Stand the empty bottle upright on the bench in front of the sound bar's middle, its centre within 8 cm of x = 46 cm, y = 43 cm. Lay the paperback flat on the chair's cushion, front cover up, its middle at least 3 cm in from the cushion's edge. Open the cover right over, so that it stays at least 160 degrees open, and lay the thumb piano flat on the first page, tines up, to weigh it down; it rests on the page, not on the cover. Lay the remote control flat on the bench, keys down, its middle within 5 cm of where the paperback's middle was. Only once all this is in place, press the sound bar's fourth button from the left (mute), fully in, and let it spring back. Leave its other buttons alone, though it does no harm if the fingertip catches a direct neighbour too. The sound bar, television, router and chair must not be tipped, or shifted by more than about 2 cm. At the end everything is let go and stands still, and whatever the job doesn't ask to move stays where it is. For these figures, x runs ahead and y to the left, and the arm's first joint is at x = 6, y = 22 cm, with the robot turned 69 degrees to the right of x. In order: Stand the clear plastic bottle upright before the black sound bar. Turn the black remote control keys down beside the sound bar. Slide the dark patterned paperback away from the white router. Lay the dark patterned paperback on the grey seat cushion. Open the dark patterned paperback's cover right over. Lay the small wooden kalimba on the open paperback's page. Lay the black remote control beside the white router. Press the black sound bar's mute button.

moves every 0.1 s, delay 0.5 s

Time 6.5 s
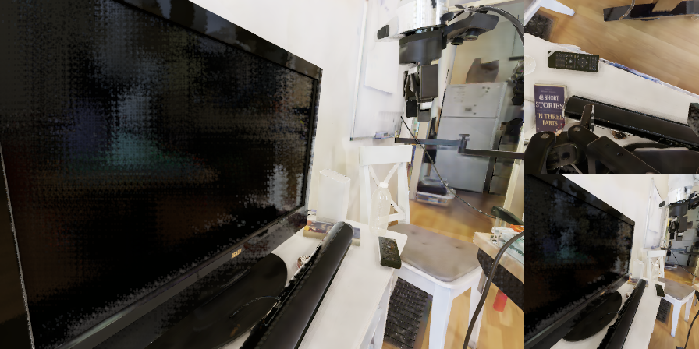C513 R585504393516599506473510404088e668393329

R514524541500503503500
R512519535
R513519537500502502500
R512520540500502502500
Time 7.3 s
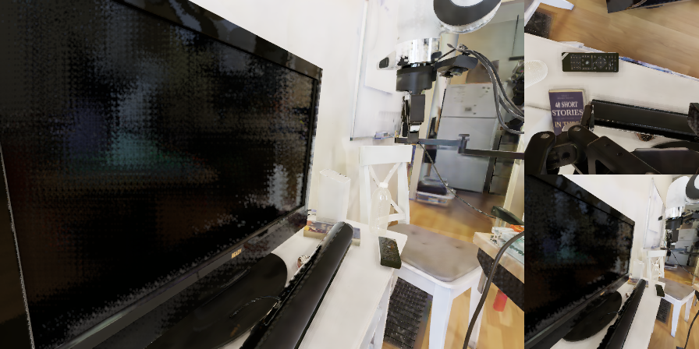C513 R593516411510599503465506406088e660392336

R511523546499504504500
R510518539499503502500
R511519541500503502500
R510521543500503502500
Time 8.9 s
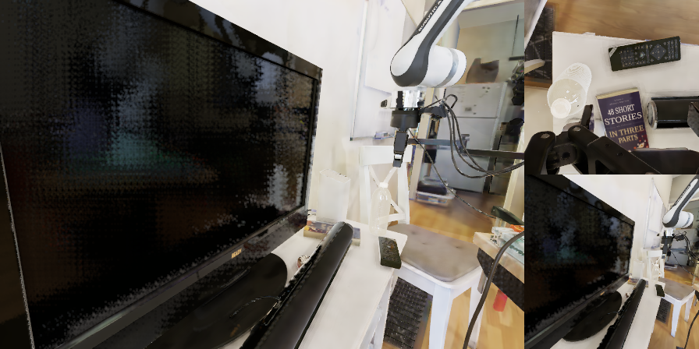C513 R607538448500600499449499414088e631399361

R500512524501501500500
R500510522
R500509521
R500508519501501501500
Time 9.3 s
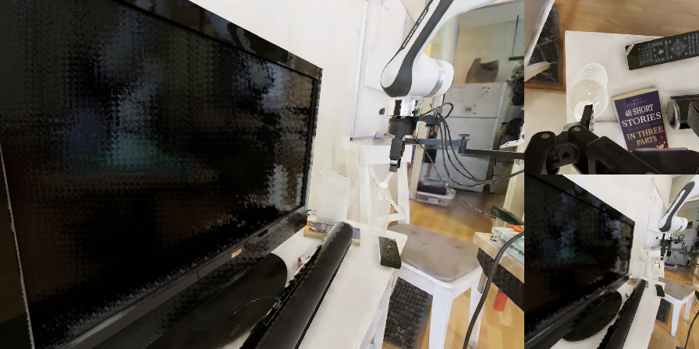C513 R610543456501600499447499415088e626403366

R500507518
R500507517
R499507517
R498505514
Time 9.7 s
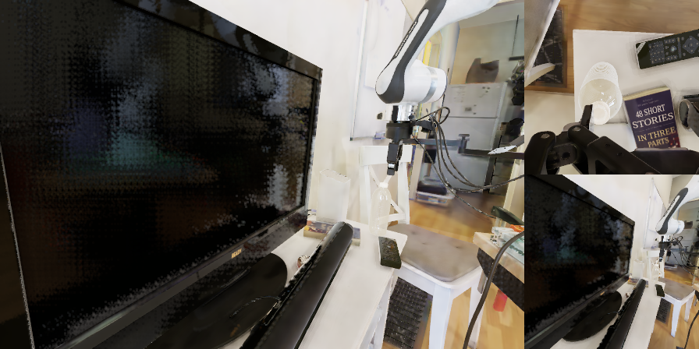C513 R610546460501600499445500416088e623406371

R498503512
R497502510
R497501509
R497501509
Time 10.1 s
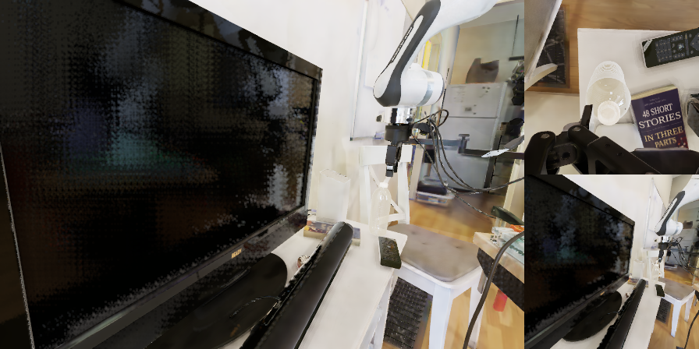C513 R611548462501600499444500417088e622408373

R499501507
R500501505
R500501502
hold
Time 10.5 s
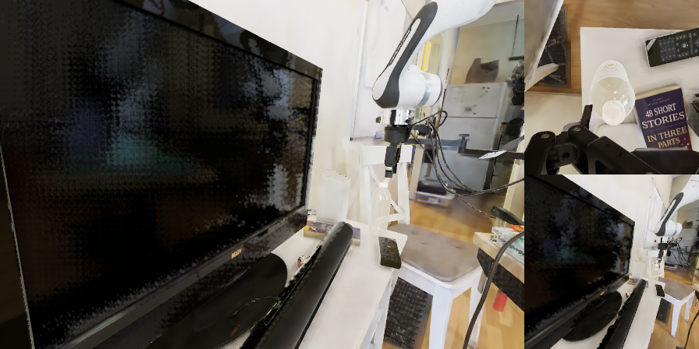C513 R611548463501600499444500417088e621409374

hold
hold
hold
hold
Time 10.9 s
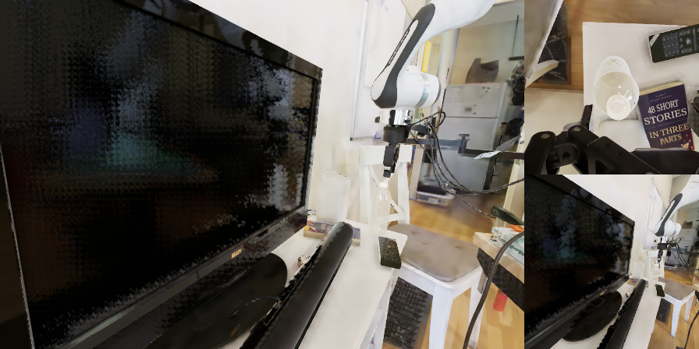C513 R611549465500600500445500417088e621409374

R500510509
R500522518
R500524520
R501535518
R500543514
R499543510
R500540509
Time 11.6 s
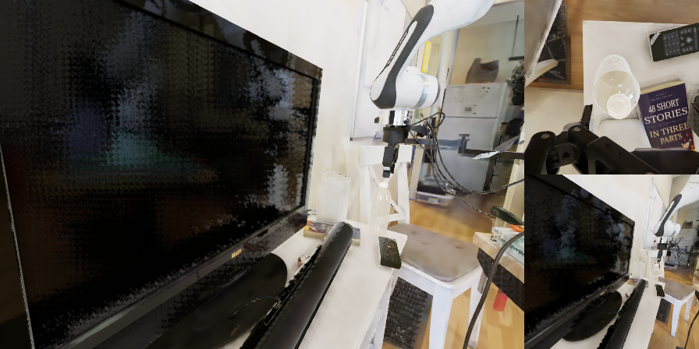C513 R610550466500600500445500417088e620411376

R500530508
R501521507
R501512507
R500505506
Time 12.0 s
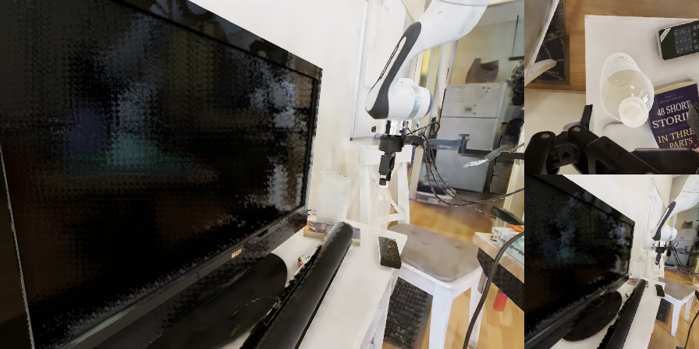C513 R610562469500600498445498417088e617418383

R500502505502500500494
R500501505502500500494
R500501504502500500494
R501502504
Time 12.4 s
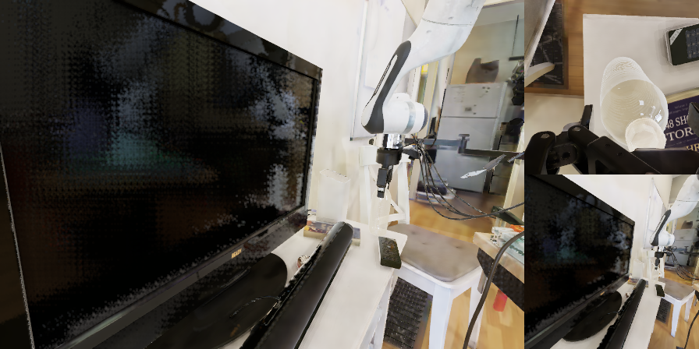C513 R610569470500600498445499417088e616423386

R501502504502500500460
R501501504502500500460
R501501504502500500460
R501500504502500500460
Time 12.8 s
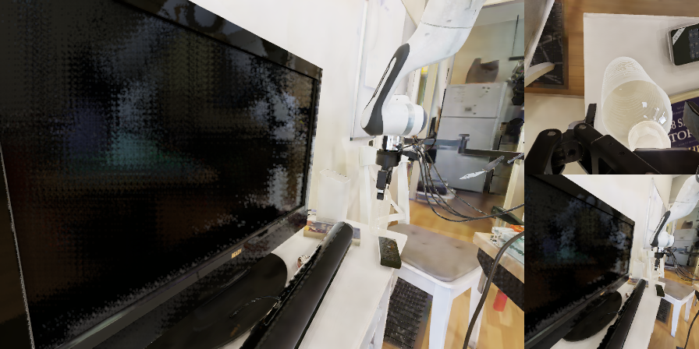C513 R610569470500600498445499417082e616424387

R501501503502500500460
R501501502501500500460
R500501500501500500460
hold
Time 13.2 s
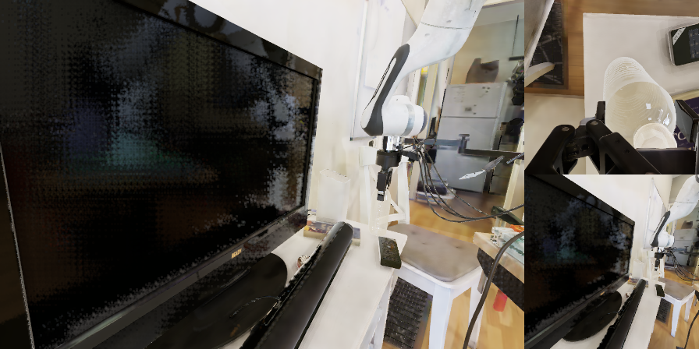C513 R610570470500600499445499417064e616424387

hold
hold
R501501498
R501483498
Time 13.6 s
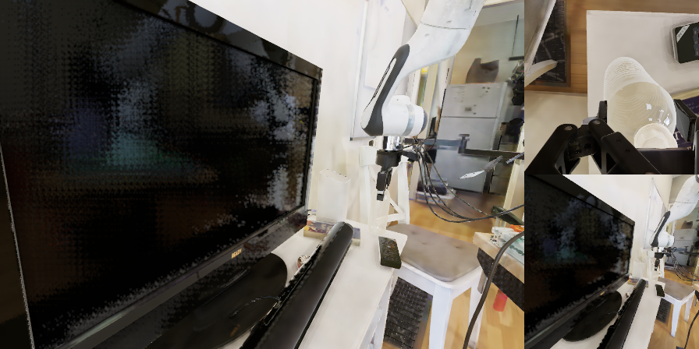C513 R610570471500600500445500417063e616424387

R501465497
R500444486
R499427474
R497426460497501500490
R496432452496502500490
R498453458496502500490
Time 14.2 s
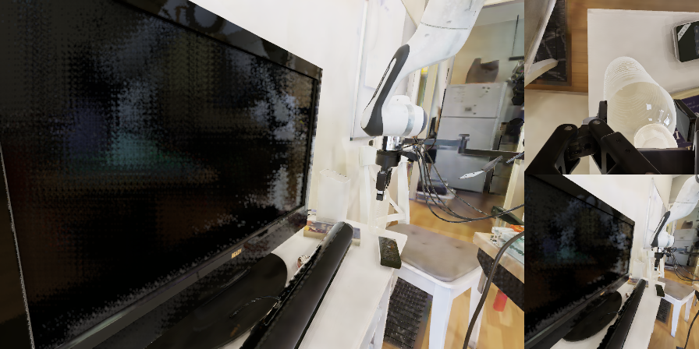C513 R610567473500600502445501417063e617421385

R502471466496502500490
R505485475496502499490
R507492481496502498490
R506494486496502498490
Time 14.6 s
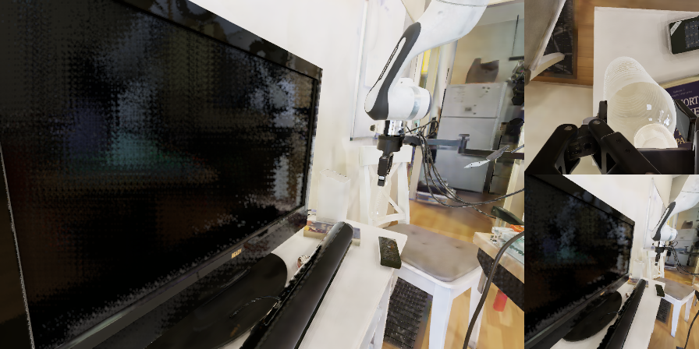C513 R609552470500600504446503416063e619414379

R504493488496502498490
R502492490497502499490
R501492493
R500494495
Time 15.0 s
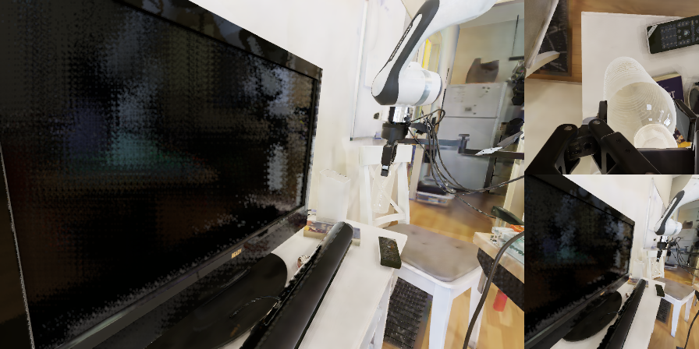C513 R608546464498600503446502416063e623407372

R500497498
hold
R500502501
R500503501
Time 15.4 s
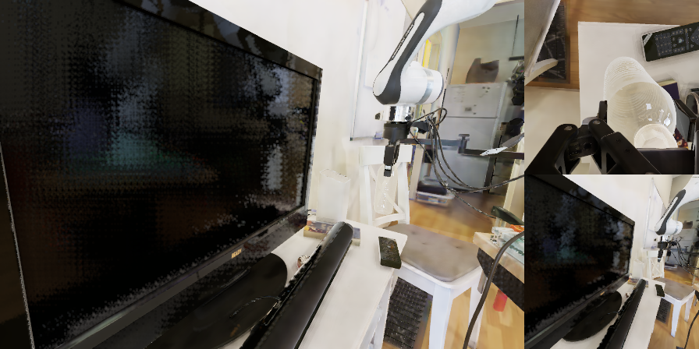C513 R609545462500600500445500417063e623406371

R500502501
R500502502
R500502502
R500502502
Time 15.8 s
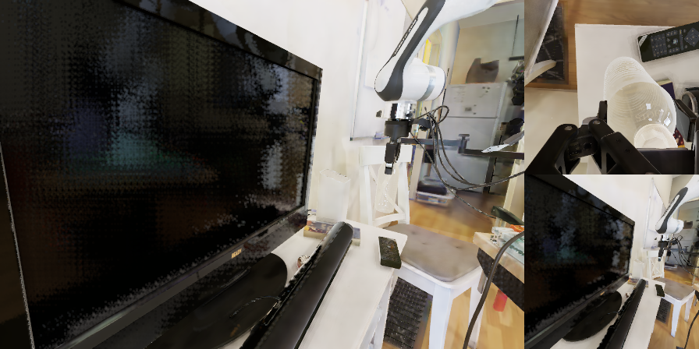C513 R609544461500600500444500417063e624405370

R500502502
R500502502
R492503490
R484504477
R481504474
R477502467
R476500464
R475498460
R481496468502500502490
R480496467502500502490
R479496466503500502490
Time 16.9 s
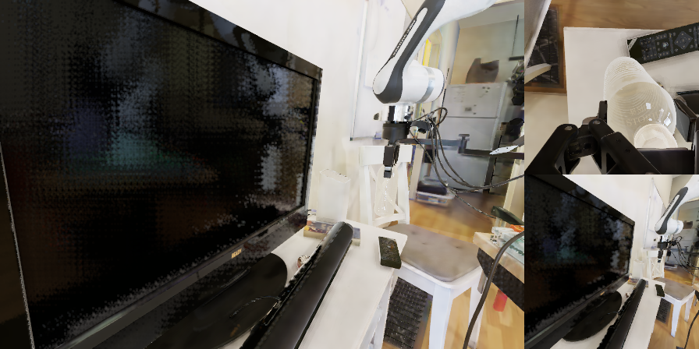C513 R605547455501600498445499417063e623405368

R476497461503501502490
R480497469503501502490
R479497467502500503490
R479498466502500503490
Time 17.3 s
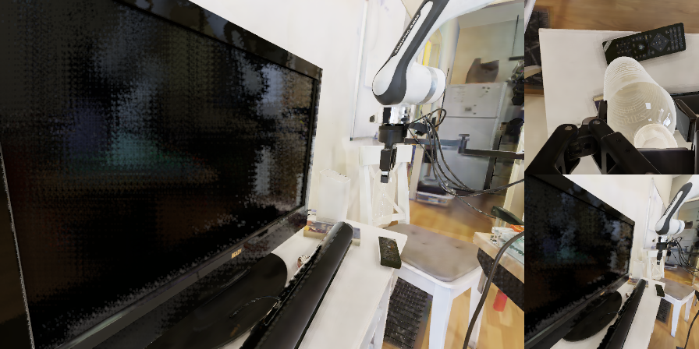C513 R598548444502600497445499417063e623403364

R476498462502500503490
R481497470502500502490
R480497468502501502490
R479498467503501502490
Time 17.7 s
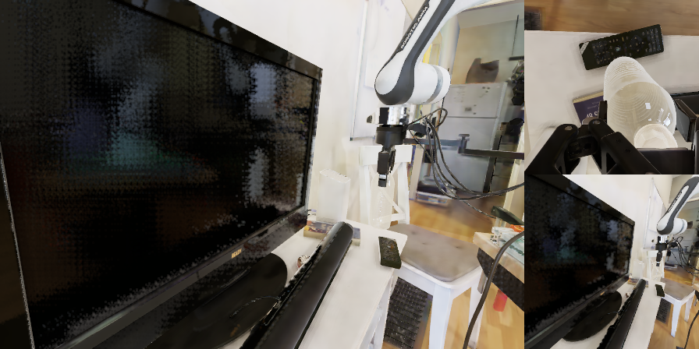C513 R592548434502600498445500417063e623401360

R475498462503501503490
R480498469502500503490
R479498468502500503490
R479498467502500503490
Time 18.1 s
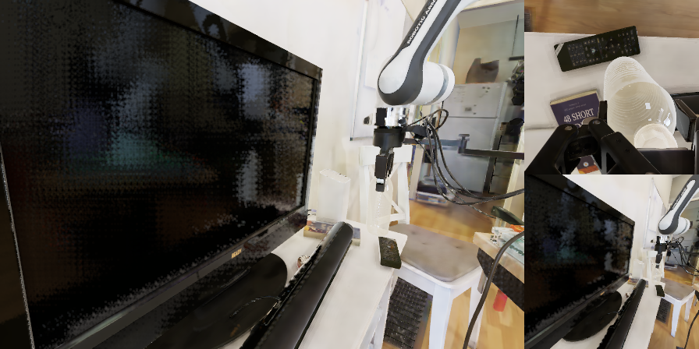C513 R586549423503600498445500417063e624399356

R476498463502501502490
R481498470502501502490
R479498469502501503490
R478499467502500503490
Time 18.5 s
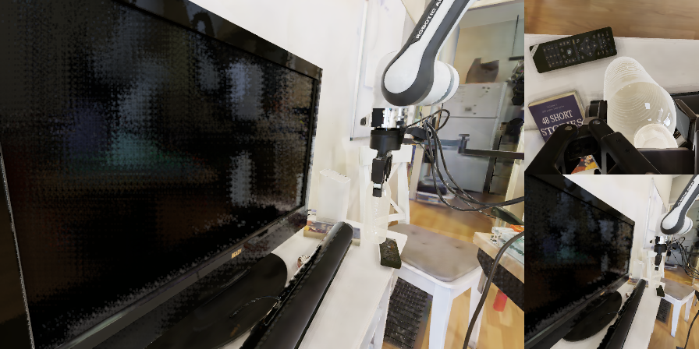C513 R580550414502600498445500417063e624398353

R476499462501500503490
R481499470
R480499469
R479500468502501502490
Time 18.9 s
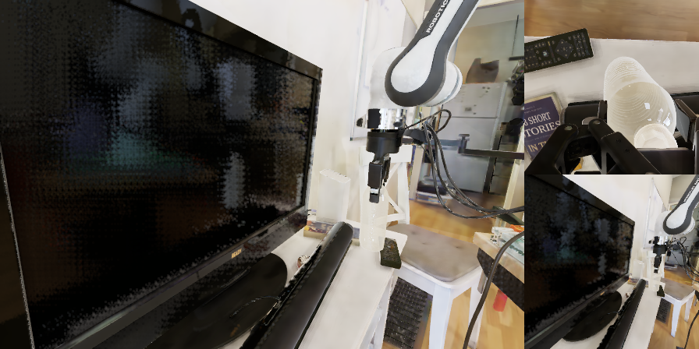C513 R574551404502600499445500417063e623398350

R475502463502501502490
R480501471502501503490
R480503470
R479505470
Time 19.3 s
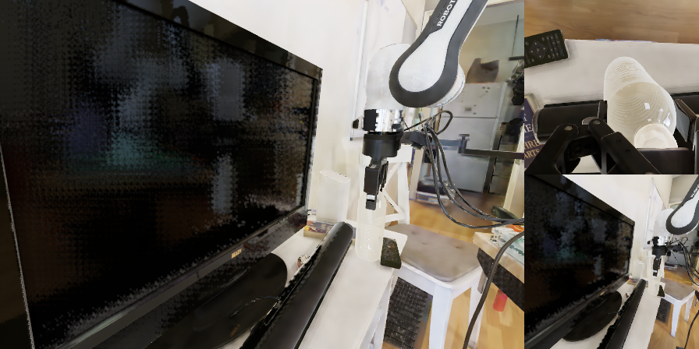C513 R568552394502600499445500416063e622397348

R476508465
R480507472
R479510471
R478512471
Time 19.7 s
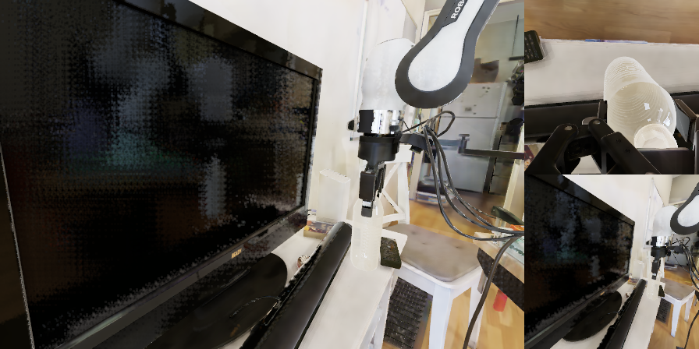C513 R562552385502600499445500417063e621397346

R474514467
R477512474
R474513473
R472514472
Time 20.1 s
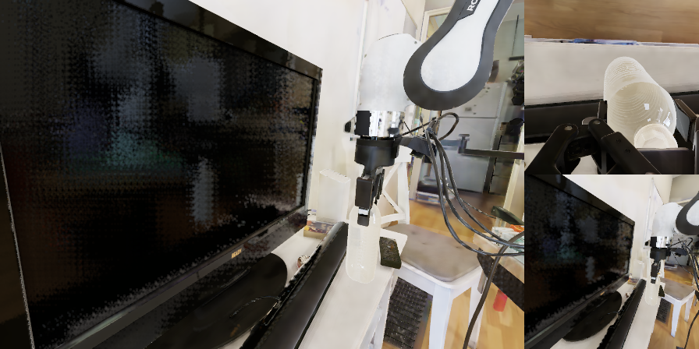C513 R557554374501600500445500417063e618398343

R468515468
R473513474
R473514473
R473514474
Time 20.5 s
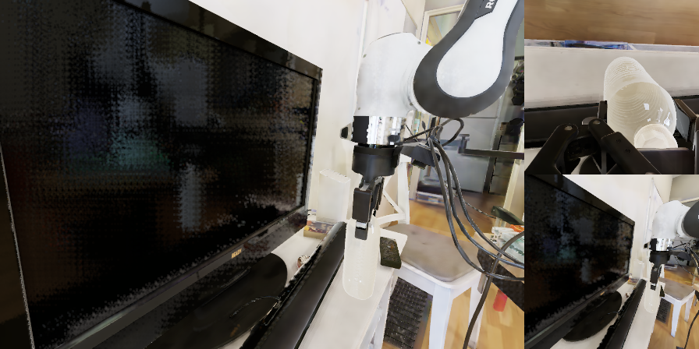C513 R552557364501600500445501416063e614400340

R473514474
R475512476
R478514480
R481514485
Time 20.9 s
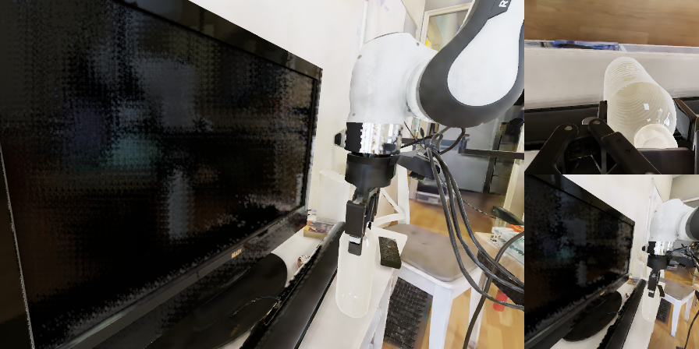C513 R546560355501600500445501416063e609402337

R483514489
R486512492
R488512495
R489512496
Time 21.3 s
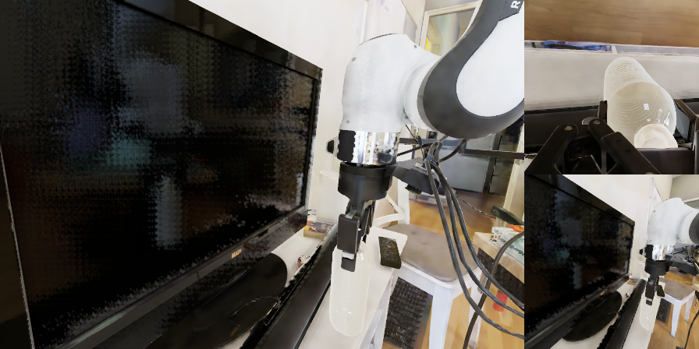C513 R542562348501600501445501416063e605404335

R490512497
R491513497
R491511497
R491508498
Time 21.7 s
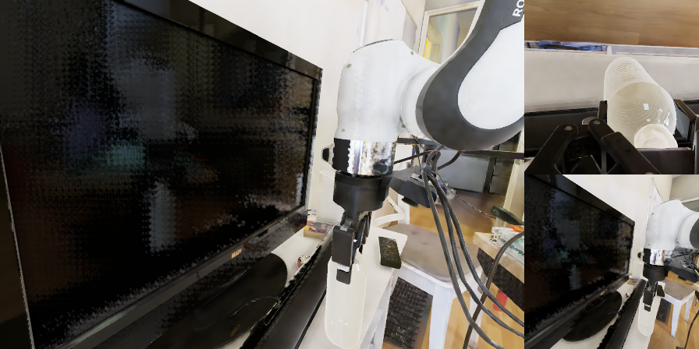C513 R540565346502600501445502416063e602406334

R491506498
R491504499
R492504499
R494504499
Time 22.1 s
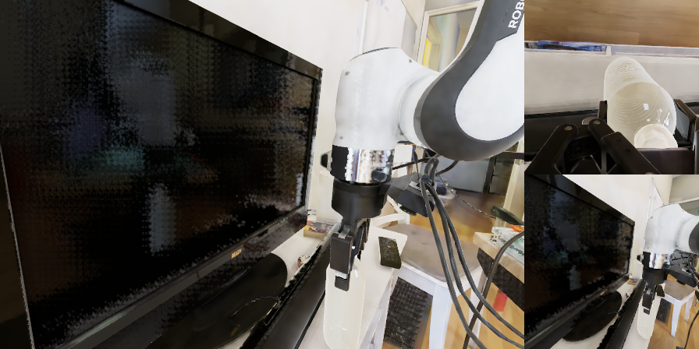C513 R540568345502600501445502416063e600408334

R496503500
R497502501499500500525
R497501501499500500525
R498501501499499500525
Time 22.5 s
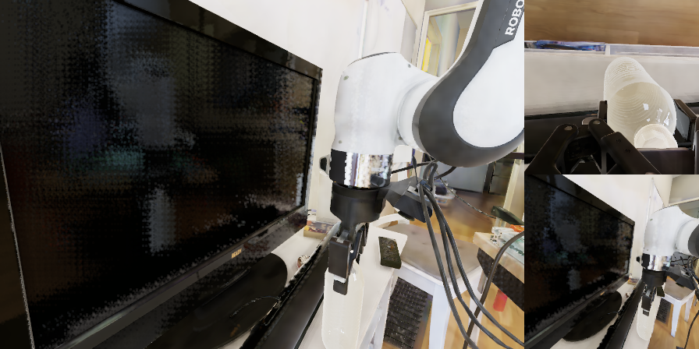C513 R538569345501600501444501417063e599409333

R500501501500499500518
R501501500500499500509
hold
hold
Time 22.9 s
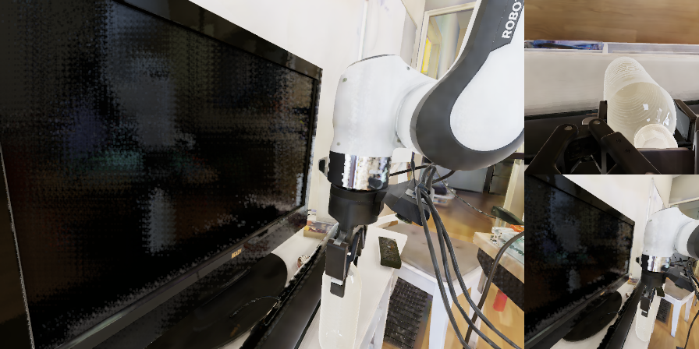C513 R537569345500600500444500417075e598409334

hold
hold
hold
hold
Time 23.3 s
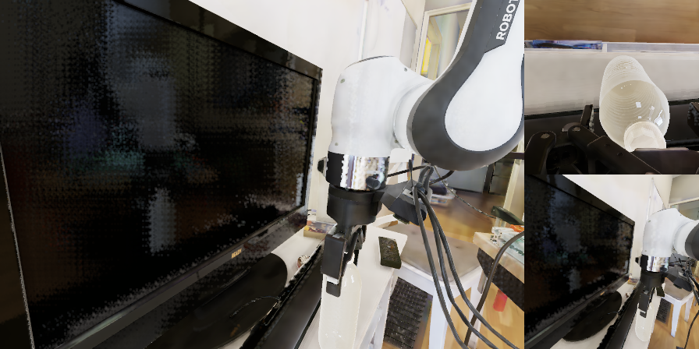C513 R537570345500600500444500417088e598410334

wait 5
R506482496
R511464492
R520442491
R531425491500503499500
R530436493500503498500
R538452506502507499500
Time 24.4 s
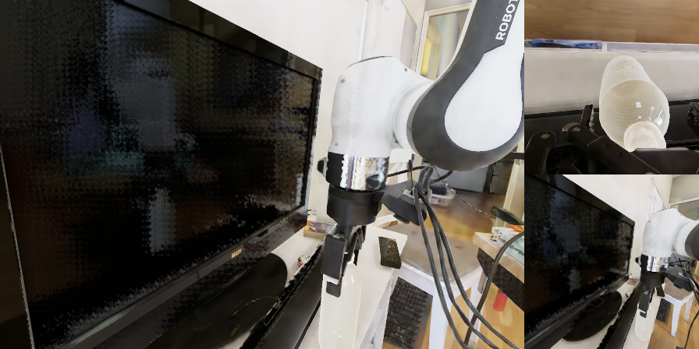C513 R537569345500600500444500417088e600408334

R543470519504511499500
R549482530505514499500
R541488525504513499500
R538491526504514500500
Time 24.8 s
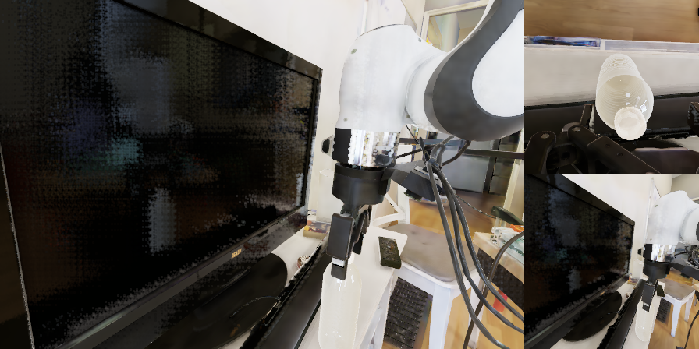C513 R539556343498600501445500417088e609402333

R536493528504515500500
R537495534505517501500
R530496528504514501500
R529500529504515501500
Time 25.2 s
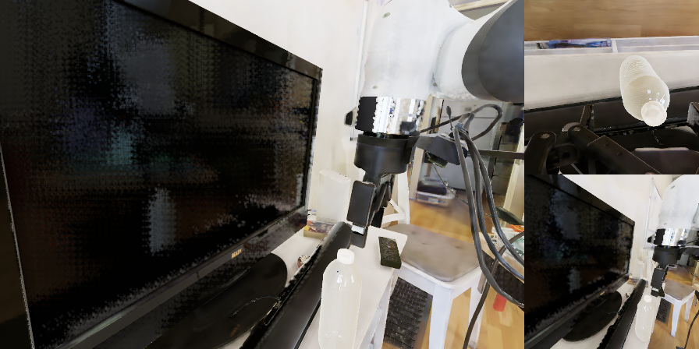C513 R550549350499600506436503423088e622396336

R529504530504517500500
R530507533504518500500
R530512536503520499500
R529516538503521498500
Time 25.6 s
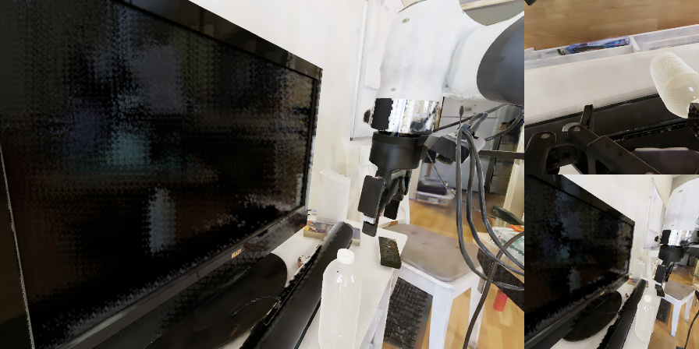C513 R557549359500599510427507432088e626395339

R527519536503520498500
R526521537504520497500
R526522539504520497500
R523521539504519497500
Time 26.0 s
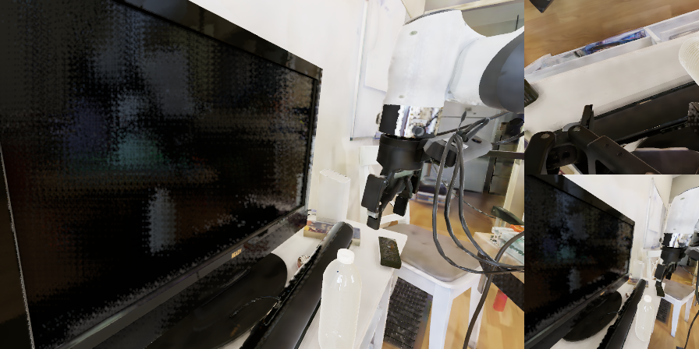C513 R565551369503599513416509447088e627395342

R523522541504519496500
R523522543504520496500
R521522540504520496500
R522523541505521497500
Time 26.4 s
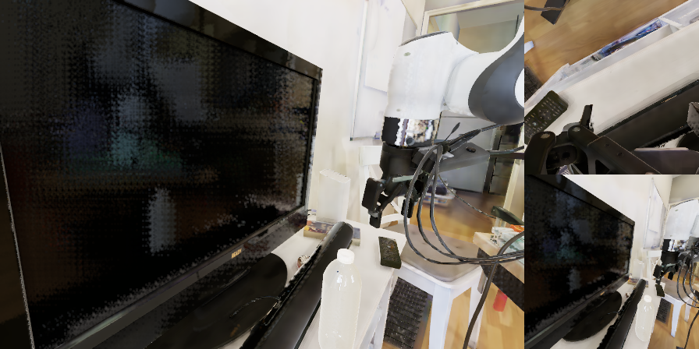C513 R572556377507599514408511463088e623396344

R522524541505521497500
R522524539505520497500
R523526539508519498500
R523529539511519499500
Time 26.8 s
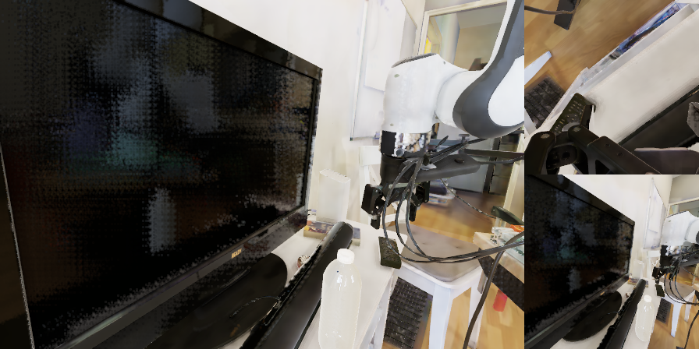C513 R579562389513598514403515483088e615400347

R520527533512517500500
R520531530516516501500
R518532528519514501500
R514526521516511500500
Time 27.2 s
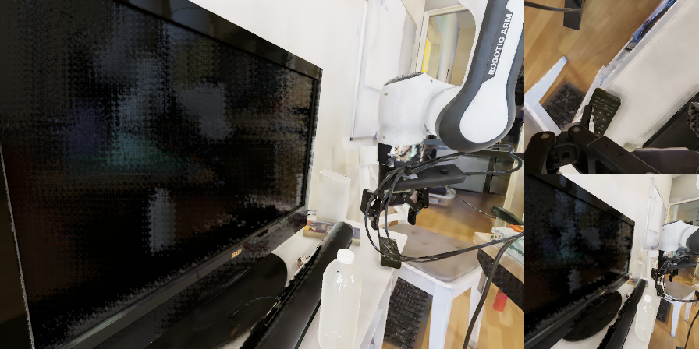C513 R584567399517597516401517499088e608405349

R514525519516509500500
R512522519515508501500
R512519520515508501500
R511517518513507501500
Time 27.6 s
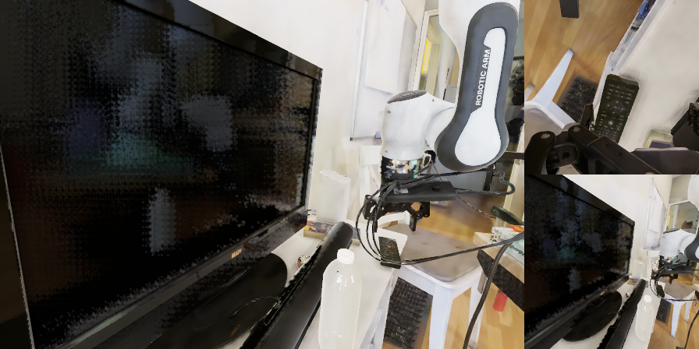C513 R590574407517595525402513517088e596414348

R508513515510506500500
R507511513508505500500
R506509511507505501500
R506508510507505501500
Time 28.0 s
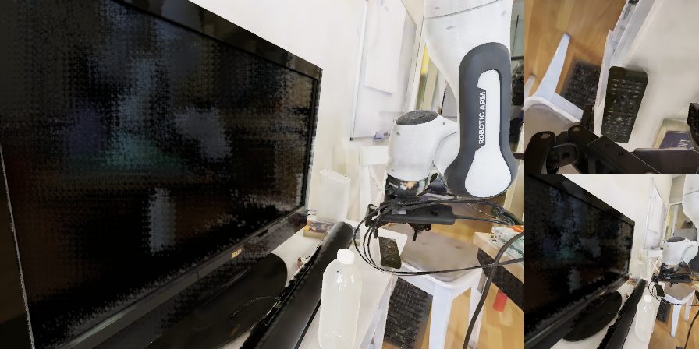C513 R594581411517591538404507527088e582428340

R506509508507505501500
R506509507507504501500
R505509506506504501500
R504508504504503501500
